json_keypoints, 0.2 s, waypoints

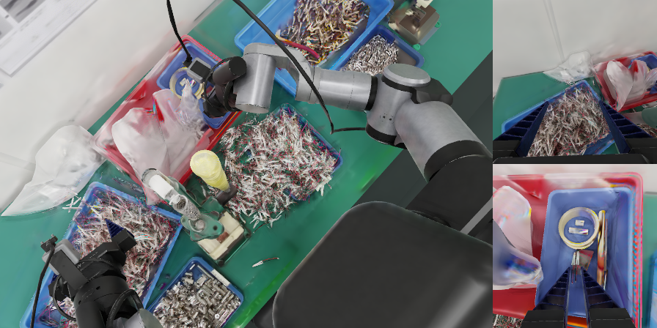R 496 -193 42, 45 15 -88, 18 -98 -8, 23. L 431 220 216, 78 -12 -61, -17 -99 -2, 103. Camera 197 8 1007, 13 -14 -98, -74 -67 0
{"right": {"points": [442.1, -210.9, 148.0, 492.0, -171.9, 43.9, 499.7, -213.6, 40.7]}, "left": {"points": [336.5, 234.3, 288.7, 420.3, 159.2, 214.2, 441.0, 280.8, 217.2]}}

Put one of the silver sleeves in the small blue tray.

{"right": {"points": [429.4, -222.4, 179.8, 479.9, -183.1, 76.0, 487.5, -224.8, 72.7]}}
